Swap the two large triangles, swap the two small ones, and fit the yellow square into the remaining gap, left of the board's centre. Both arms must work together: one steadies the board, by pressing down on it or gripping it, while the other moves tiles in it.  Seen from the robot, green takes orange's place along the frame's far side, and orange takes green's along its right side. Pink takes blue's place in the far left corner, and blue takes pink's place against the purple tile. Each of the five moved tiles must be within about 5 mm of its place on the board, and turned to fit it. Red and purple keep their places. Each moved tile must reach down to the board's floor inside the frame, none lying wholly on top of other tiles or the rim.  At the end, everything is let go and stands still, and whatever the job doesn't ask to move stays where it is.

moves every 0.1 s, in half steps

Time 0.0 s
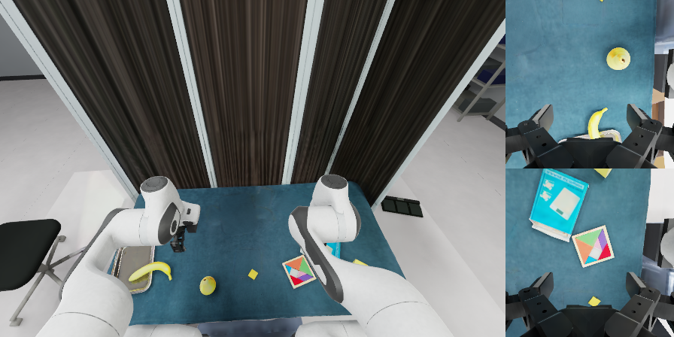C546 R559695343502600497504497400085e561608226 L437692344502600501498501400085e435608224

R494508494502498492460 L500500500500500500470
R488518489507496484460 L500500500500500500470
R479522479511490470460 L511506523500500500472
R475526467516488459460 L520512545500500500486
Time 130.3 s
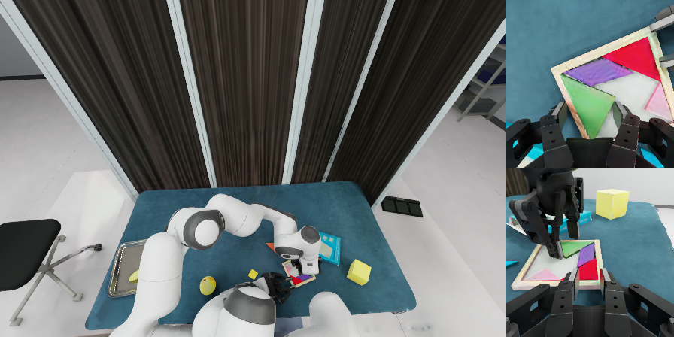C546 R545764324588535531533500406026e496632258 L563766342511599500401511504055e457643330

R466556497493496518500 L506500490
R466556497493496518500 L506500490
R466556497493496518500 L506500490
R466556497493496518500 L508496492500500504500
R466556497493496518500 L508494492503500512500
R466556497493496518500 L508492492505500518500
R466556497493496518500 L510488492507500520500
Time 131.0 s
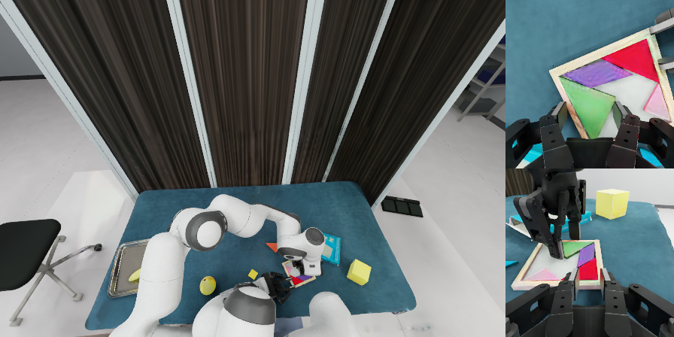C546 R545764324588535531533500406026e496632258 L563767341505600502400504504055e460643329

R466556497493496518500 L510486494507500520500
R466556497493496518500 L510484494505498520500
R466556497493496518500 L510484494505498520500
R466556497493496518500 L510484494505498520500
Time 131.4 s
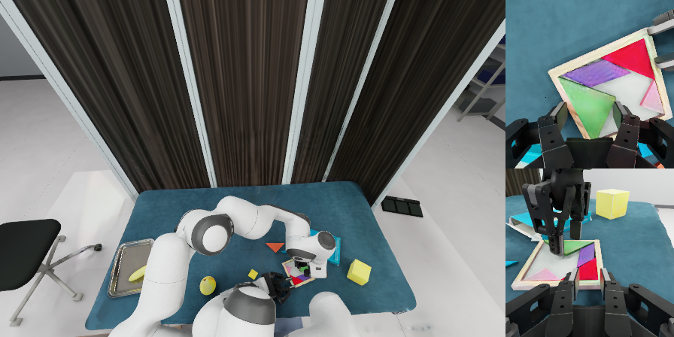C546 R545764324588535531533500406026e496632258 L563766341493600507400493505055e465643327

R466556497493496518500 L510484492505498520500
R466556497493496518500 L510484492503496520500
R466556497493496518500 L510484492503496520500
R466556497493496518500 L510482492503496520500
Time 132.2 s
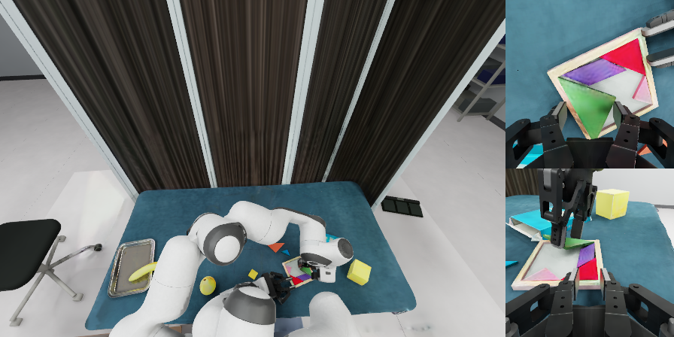C546 R545764324588535531533500406026e496632258 L564764341477596515403477504055e474644323

R466556497493496518500 L508492492492496498500
R466556497493496518500 L508492492492496498500
R466556497493496518500 L508492492492496498500
R466556497493496518500 L508492492494498498500
R466556497493496518500 L510492492
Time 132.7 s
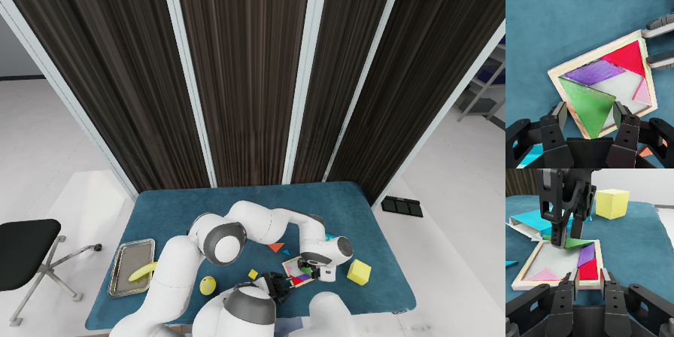C546 R545764324588535531533500406026e496632258 L563764341477596513403477502055e474644323

R466556497493496518500 L510492494
R466556497493496518500 L510492494
R466556497493496518500 L510492494
R466556497493496518500 L510490494496502498470
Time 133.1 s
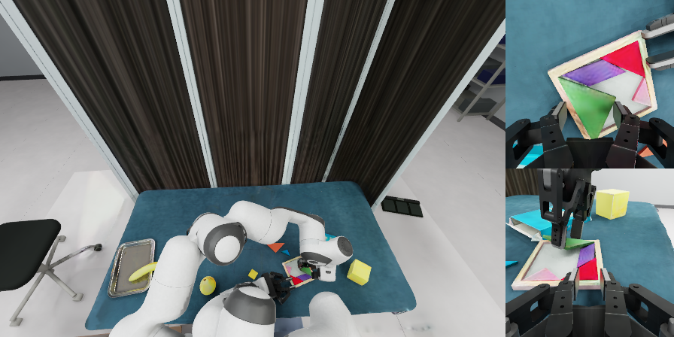C546 R545764324588535531533500406026e496632258 L563764341477597513403477502054e474644323

R466556497493496518500 L510488494496502498470
R466556497493496518500 L504488498496502498472
R466556497493496518500 L500492498496502496479
R466556497493496518500 L496492500496502496479
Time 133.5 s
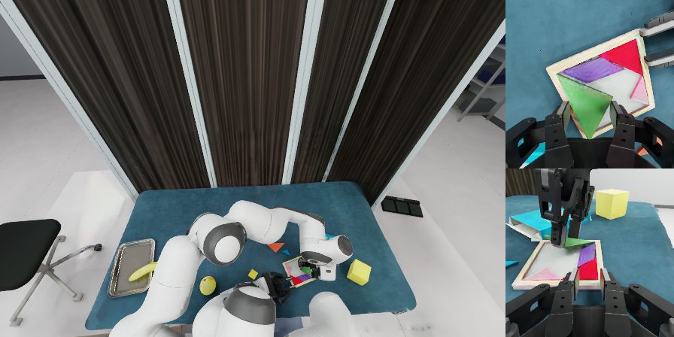C546 R545764324588535531533500406026e496632258 L563763341477596512403476502046e474644323

R466556497493496518500 L492492504496502498479
R466556497493496518500 L490486506
R466556497493496518500 L488482507
R466556497493496518500 L488466507
R466556497493496518500 L490450508
R466556497493496518500 L486440505
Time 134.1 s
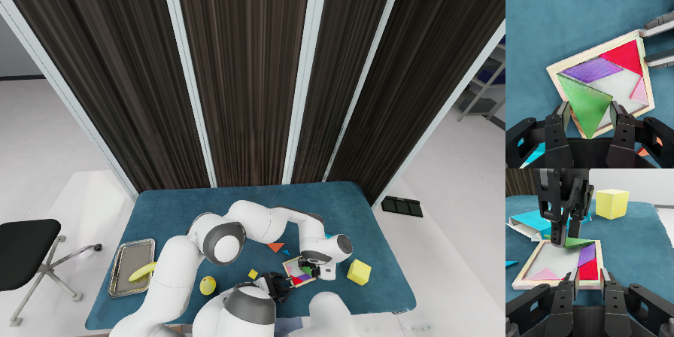C546 R545764324588535531533500406026e496632258 L563763341477597511403477501046e474643323

R466556497493496518500 L482434505
R466556497493496518500 L476438507504490494490
R466556497493496518500 L468450511508476492490
R466556497493496518500 L457464514513450489490
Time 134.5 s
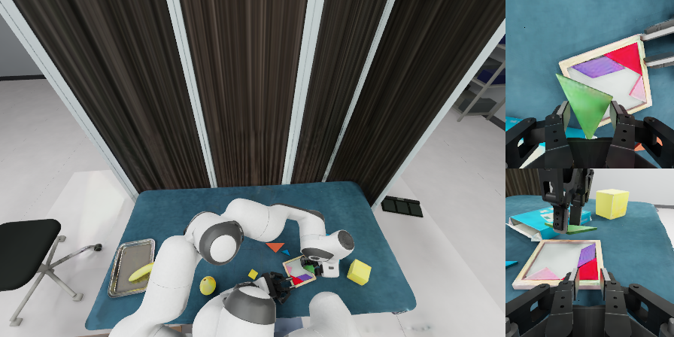C546 R545764324588535531533500406026e496632258 L566758341481598510402481494046e472641322

R466556497493496518500 L451474512515432485490
R466556497493496518500 L447482514517422481490
R466556497493496518500 L443486516517418481490
R466556497493496518500 L441490515515414481490
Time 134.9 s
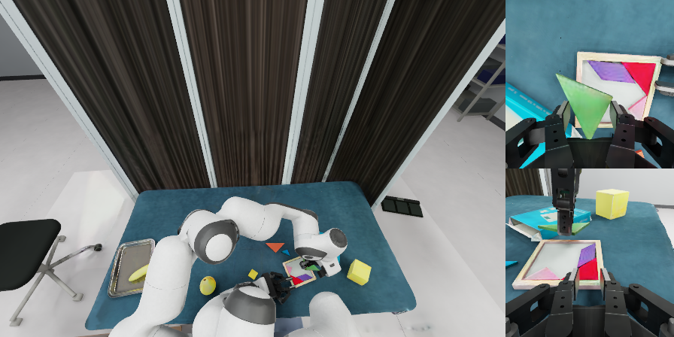C546 R545764324588535531533500406026e496632258 L565758342489599509411494455046e469638322

R466556497493496518500 L441490515513414481490
R466556497493496518500 L441492515511412480490
R466556497493496518500 L443494516511412482490
R466556497493496518500 L443496516509412482490
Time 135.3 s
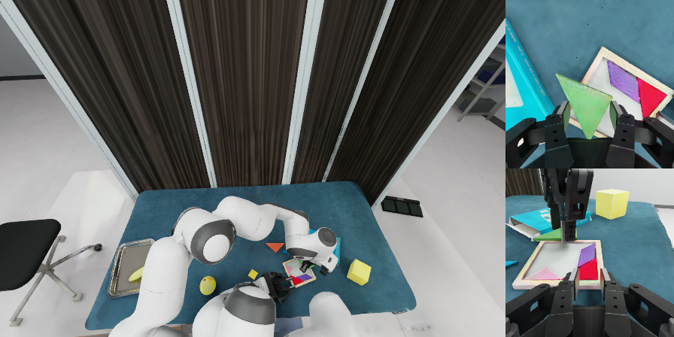C546 R545764324588535531533500406026e496632258 L563760343497600508440505420046e466635321

R466556497493496518500 L443498514507412482490
R466556497493496518500 L445498514505420484490
R466556497493496518500 L445496512505428486490
R466556497493496518500 L449492512504444490490
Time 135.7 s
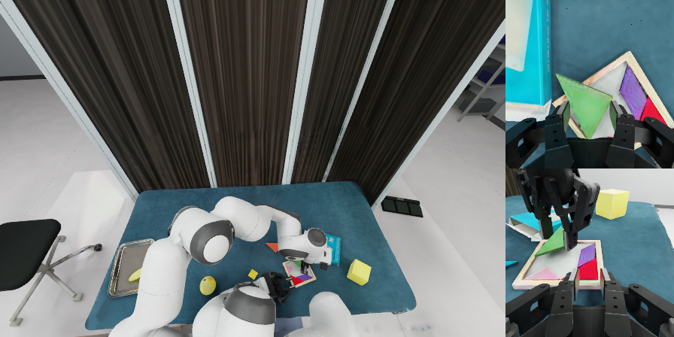C546 R545764324588535531533500406026e496632258 L561763344503600508477509403046e465633320

R466556497493496518500 L454490510504458494490
R466556497493496518500 L460484508504476498490
R466556497493496518500 L462482506504486500490
R466556497493496518500 L466478505506494502490
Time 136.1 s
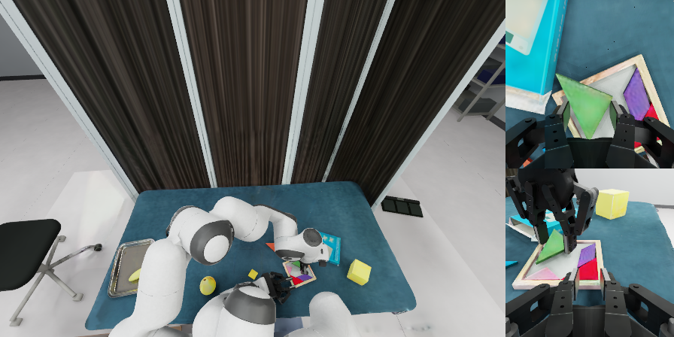C546 R545764324588535531533500406026e496632258 L560764345506600508491508401046e465633320

R466556497493496518500 L464478504506496504490
R466556497493496518500 L464478504506498504490
R466556497493496518500 L464478504506498504490
R466556497493496518500 L468478507506500504490
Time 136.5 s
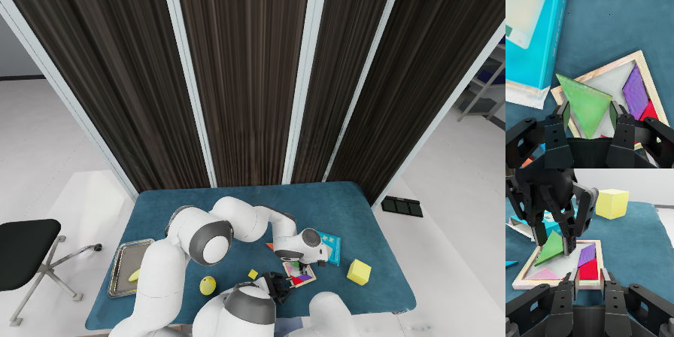C546 R545764324588535531533500406026e496632258 L558764345505600508492509401046e464631319

R466556497493496518500 L476480507506500502490
R466556497493496518500 L488482507
R466556497493496518500 L496488506
R466556497493496518500 L502496502
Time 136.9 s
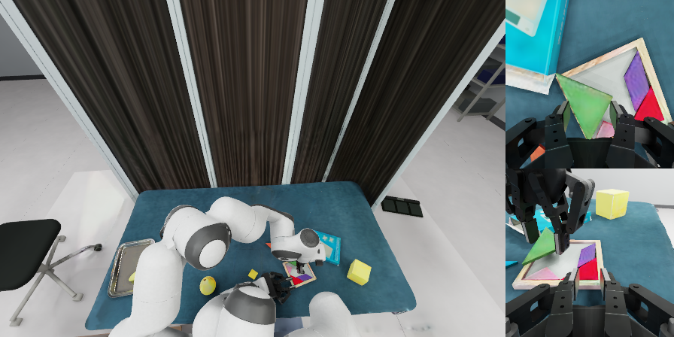C546 R545764324588535531533500406026e496632258 L555761346504599511492512401046e463628316

R466556497493496518500 L504502500
R466556497493496518500 L506508498
R466556497493496518500 L506508498
R466556497493496518500 L506508498
R466556497493496518500 L506508498
R466556497493496518500 L506508498
R466556497493496518500 L506508500
R466556497493496518500 L506508500
R466556497493496518500 L506506500
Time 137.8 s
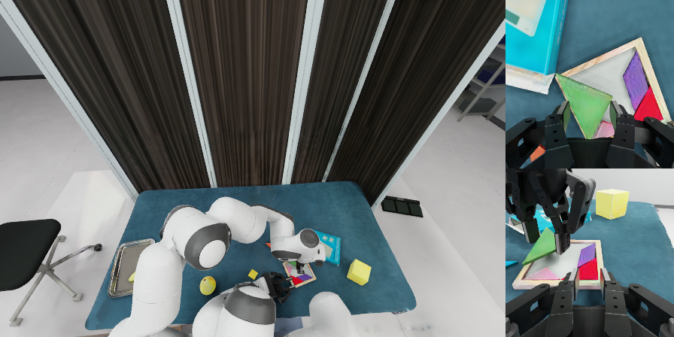C546 R545764324588535531533500406026e496632258 L555761345504599511492511401046e463628316

R466556497493496518500 L506504502
R466556497493496518500 L506500504
R466556497493496518500 L506498506
R466556497493496518500 L504498506
